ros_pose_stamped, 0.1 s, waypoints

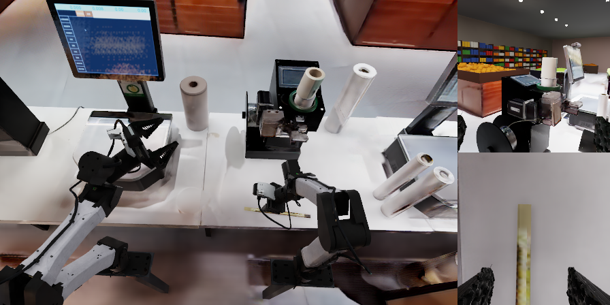R 241 -184 61, 3 52 -86, 100 -7 -1, 54. L 262 131 454, 55 -78 30, -82 -58 1, 94. Camera -153 -41 1000, 55 0 -83, 5 -100 3
right_pose: {position: {x: 0.2406, y: -0.1839, z: 0.0606}, orientation: {x: -0.705, y: -0.656, z: -0.194, w: 0.185}}
right_gripper: {position: 0.0538}
left_pose: {position: {x: 0.2625, y: 0.1313, z: 0.4537}, orientation: {x: 0.527, y: -0.270, z: 0.714, w: 0.372}}
left_gripper: {position: 0.0936}

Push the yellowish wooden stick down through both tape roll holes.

right_pose: {position: {x: 0.2333, y: -0.1885, z: 0.0434}, orientation: {x: -0.707, y: -0.653, z: -0.198, w: 0.184}}
right_gripper: {position: 0.0451}
left_pose: {position: {x: 0.2633, y: 0.1316, z: 0.4532}, orientation: {x: 0.528, y: -0.269, z: 0.714, w: 0.372}}
left_gripper: {position: 0.0940}
